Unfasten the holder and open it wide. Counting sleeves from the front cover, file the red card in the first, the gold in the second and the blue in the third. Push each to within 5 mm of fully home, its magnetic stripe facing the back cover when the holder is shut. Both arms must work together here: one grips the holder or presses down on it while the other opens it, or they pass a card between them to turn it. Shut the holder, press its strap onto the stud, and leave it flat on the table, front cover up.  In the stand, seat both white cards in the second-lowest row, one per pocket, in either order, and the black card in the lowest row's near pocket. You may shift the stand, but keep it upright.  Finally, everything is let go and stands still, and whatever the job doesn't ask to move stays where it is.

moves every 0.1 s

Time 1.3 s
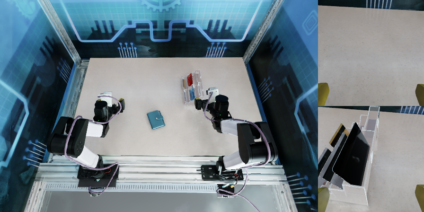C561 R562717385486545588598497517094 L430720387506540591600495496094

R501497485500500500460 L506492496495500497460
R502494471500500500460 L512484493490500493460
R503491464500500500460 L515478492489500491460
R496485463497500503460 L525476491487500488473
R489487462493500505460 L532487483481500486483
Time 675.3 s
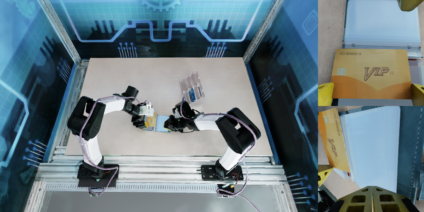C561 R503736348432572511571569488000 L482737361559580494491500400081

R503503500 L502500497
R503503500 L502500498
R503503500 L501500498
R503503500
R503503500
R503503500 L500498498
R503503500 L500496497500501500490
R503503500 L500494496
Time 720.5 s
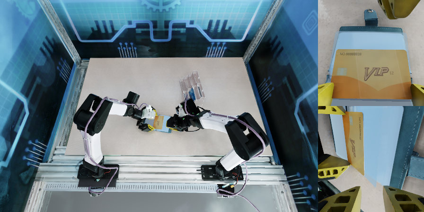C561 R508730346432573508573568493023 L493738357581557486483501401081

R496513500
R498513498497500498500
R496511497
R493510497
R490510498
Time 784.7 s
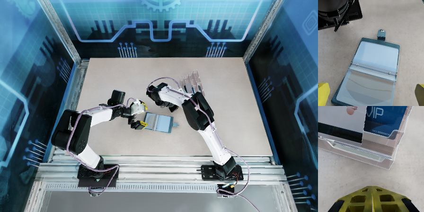C561 R527733385561572534546503411000 L482720357585552504506499400093

R514502495500500491500
R515505495500500491500
R514504497501500492500
R512502499501500493500
R511499499501500493500
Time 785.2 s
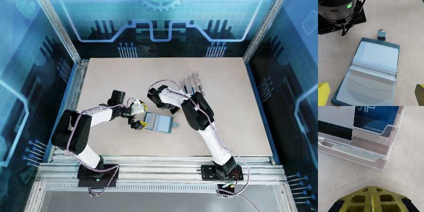C561 R529736383562571533546501411000 L482720357585552504506499400093

R509496500501500493500
R509496499501500493500
R510496499501500493500
R510496499501500493500
R509496498500500493500
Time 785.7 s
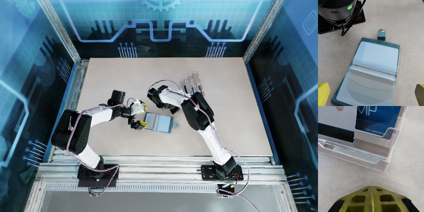C561 R529735384563569534546502411000 L482720357585552504506499400093

R507497497500500494500
R506499496498500495500
R505501497498500497500
R504502497498500498500
R502502498
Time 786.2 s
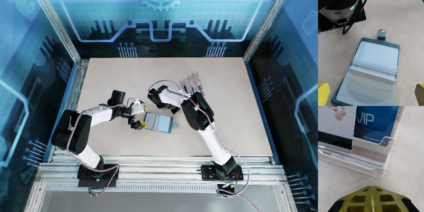C561 R531734384566567535546500411000 L482720357585552504506499400093

R501502498
R500502498
R500502499
hold
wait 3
R502502501
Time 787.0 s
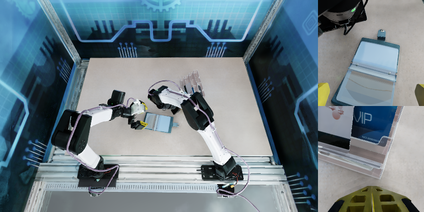C561 R531735383567566534546499411000 L482720357585552504506499400093

R504504501
R505505502
R505504505
R506502508502500503500
R506500509503500503500
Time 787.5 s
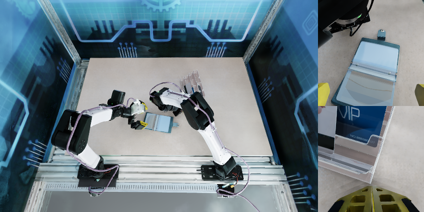C561 R534738381569566531546494411000 L482720357585552504506499400093

R506497509504499504500
R505493509504499504500
R504493508504500506500
R505493509504501507500
R506494508504501507500
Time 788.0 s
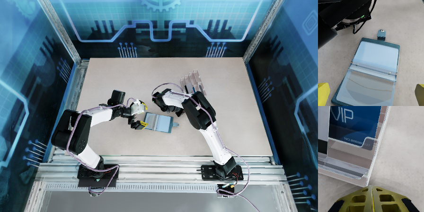C561 R538738381571563532547493412000 L482720357585552504506499400093

R506493508504501507500
R504493508504501508500
R504494509504501508500
R504493509504501508500
R504493508504501508500
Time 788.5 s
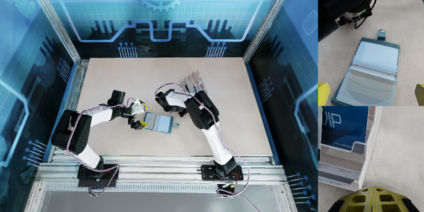C561 R543738381571563532546492412000 L482720357585552504506499400093

R503493508504501508500
R503493508504500509500
R500493509504500509500
R501493509504501509500
R500493509504501509500
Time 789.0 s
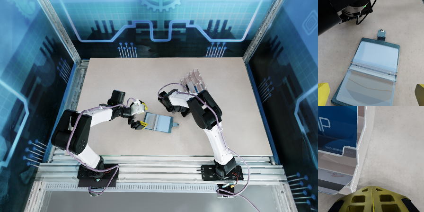C561 R546738380571563532547492412000 L482720357585552504506499400093

R499493509505501508500
R498493508504501508500
R495493509504501508500
R495493509504501508500
R495493509505501508500
R495493509505501508500
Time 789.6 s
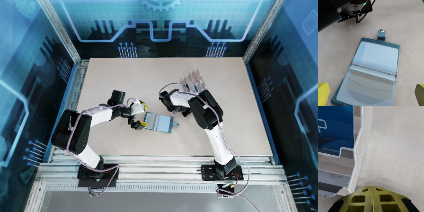C561 R547738381570564532546493412000 L482720357585552504506499400093

R495493508504500508500
R495493507504500506500
R495494505503499503500
R497495503
R499497501
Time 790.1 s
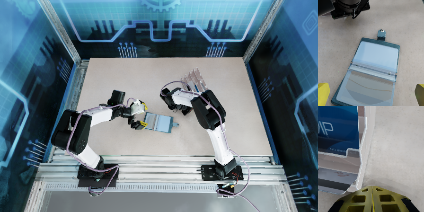C561 R546737383566567533546499411000 L482720357585552504506499400093

R499498500
R500498500
R500498500
R500498500
R500498500
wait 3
R495498499500501499500
R490498499500502499500
R485497498500503499500
R481499497499504499500
R486506499497503497500
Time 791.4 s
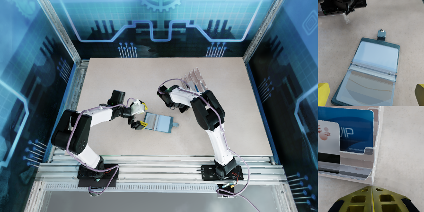C561 R541732385564567536545505411000 L482720357585552504506499400093

R493514501495503496500
R499518502494502495500
R500516503494502496500
R501514503495502496500
R501514504495501496500
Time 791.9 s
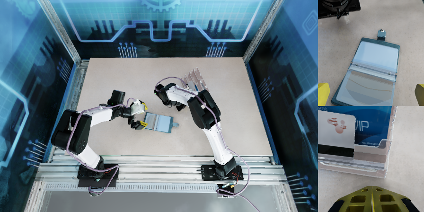C561 R538733388565567536544505410000 L482720357585552504506499400093

R501515503494501496500
R502516504494501496500
R503516503494501496500
R505516500494501496500
R506516498493501495500
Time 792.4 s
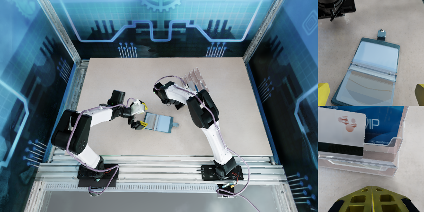C561 R536733390564567536544506410000 L482720357585552504506499400093

R506516497493501495500
R506516497494501495500
R507516496494501496500
R506513496495501496500
R504508498496501498500
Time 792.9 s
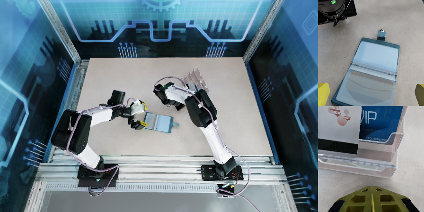C561 R538736389567567532543500410000 L482720357585552504506499400093

R501502499
hold
hold
hold
hold
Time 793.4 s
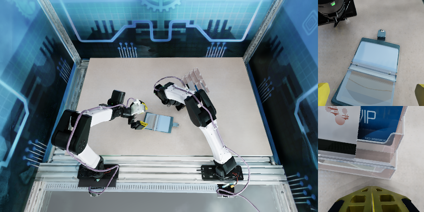C561 R538737389568566531543499410000 L482720357585552504506499400093

hold
R502501501
R505502501
R507503501
R508504501
R509504501501499501500
R508503502502498501500
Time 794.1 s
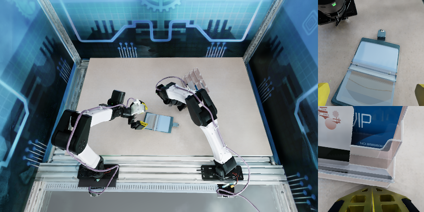C561 R541738389569566529543496410000 L482720357585552504506499400093

R508500504503497502500
R507498505503497503500
R509498506503498503500
R509498506503498504500
R509498505503498504500
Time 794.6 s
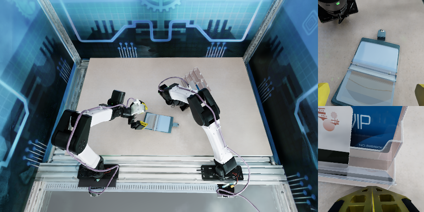C561 R545738390569565532545495411000 L482720357585552504506499400093

R508498505503497504500
R507498505503497504500
R507498506503497504500
R507498506503498504500
R507498506503498504500
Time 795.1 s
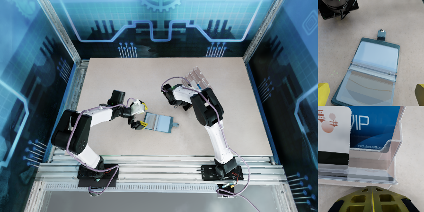C561 R549738391569565533548495412000 L482720357585552504506499400093

R507498505503498505500
R508498504503497505500
R507498504503497505500
R507498505503497505500
R503497505503498505500
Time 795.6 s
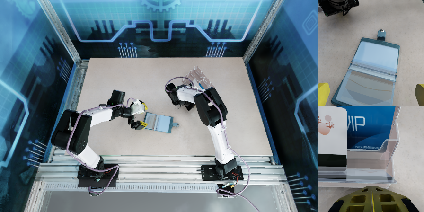C561 R552738391568565535550494414000 L482720357585552504506499400093

R500497504503499505500
R498498504503499505500
R498498503503499505500
R498498503504499505500
R498497503504500505500
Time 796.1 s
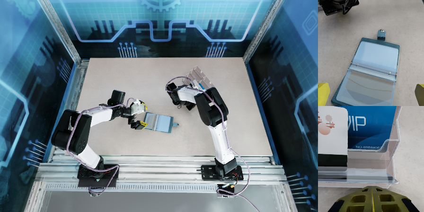C561 R553738392567565536551495414000 L482720357585552504506499400093

R497497503503500505500
R497498503502500503500
R498498502
R498497501
R499497500
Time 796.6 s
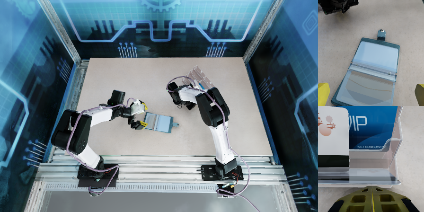C561 R553738392565567537551498414000 L482720357585552504506499400093

R499498500
R499498500
R500497500
R500498500
R500498500
R500498500
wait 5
R503499501500499500500
R506499502500498500500
R507499503
R509500504501497500500
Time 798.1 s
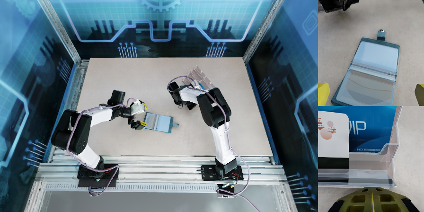C561 R553737392564567538553498415000 L482720357585552504506499400093

R509502506501497500500
R510503506501497500500
R509502508501497501500
R509502508502497501500
R509502508502496501500
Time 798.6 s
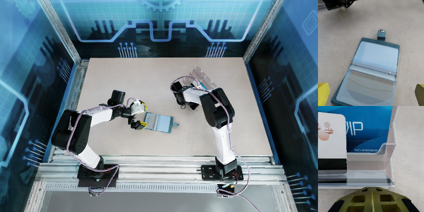C561 R557737393563567540556497417000 L482720357585552504506499400093

R508502508502496501500
R505502507501497501500
R503502507
R501502506
R500503505
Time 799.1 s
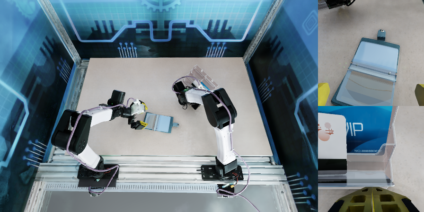C561 R559737393562566541558496419000 L482720357585552504506499400093

R496499501
R492496497502500502500
R488493494
R485490491
R487493491
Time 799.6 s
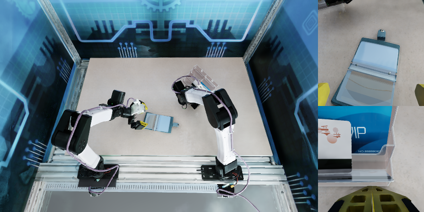C561 R557735393561566543559499419000 L482720357585552504506499400093

R490497492
R495499495
R497500497
R497500498
R497500498
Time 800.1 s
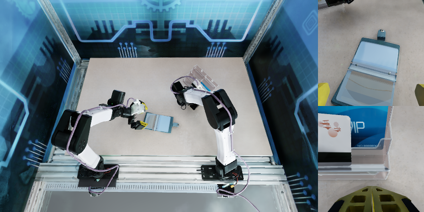C561 R556734392561566543558498419000 L482720357585552504506499400093

R496499499
R496499500
R497499501
R498499502
R499500502
